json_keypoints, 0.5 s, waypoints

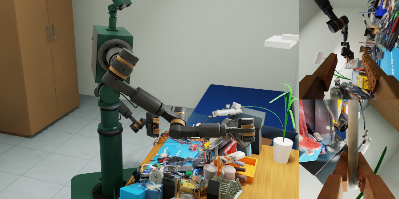R 553 -366 200, 15 95 -28, -63 31 71, 8. L 265 -86 115, 13 -95 27, -3 -28 -96, 30. Base. Head -30 60. Camera -171 -1791 922, 21 92 -34, 98 -22 0
{"right": {"points": [534.0, -480.0, 233.5, 561.3, -370.7, 189.9, 543.9, -362.0, 209.4]}, "left": {"points": [249.7, 28.1, 82.9, 264.5, -93.3, 91.5, 266.0, -79.4, 139.3]}, "base": [0.0, 0.0, 0.000], "head": [-0.523, 1.045]}

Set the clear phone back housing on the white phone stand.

{"right": {"points": [541.7, -487.0, 220.7, 567.0, -376.5, 180.0, 554.2, -370.2, 194.1]}, "left": {"points": [249.8, 28.1, 82.8, 264.8, -93.2, 91.4, 266.3, -79.4, 139.2]}, "head": [-0.521, 1.044]}
